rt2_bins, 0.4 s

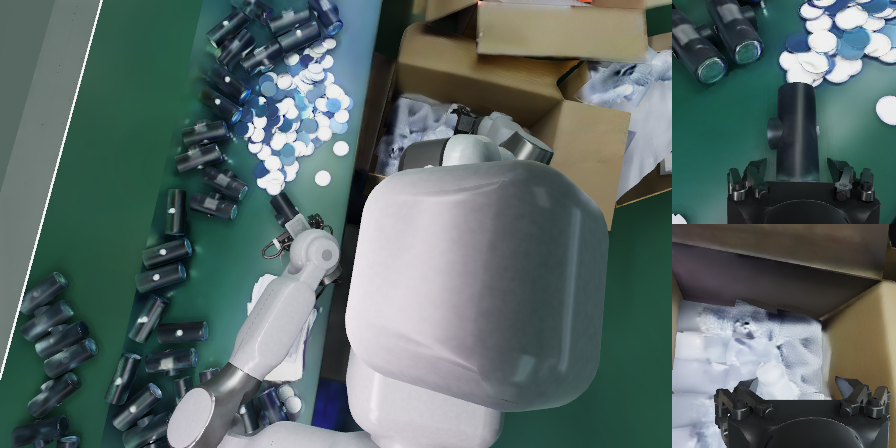R -150 -630 -311, 27 -33 -90, -6 -94 33, 89. L 253 -167 24, 29 -30 -91, -72 -69 0, 71. Camera 126 -11 1183, 3 -15 -99, -99 -17 0

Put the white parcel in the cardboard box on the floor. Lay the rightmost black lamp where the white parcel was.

0 130 125 144 130 139 130 0 126 129 140 128 129 128 51
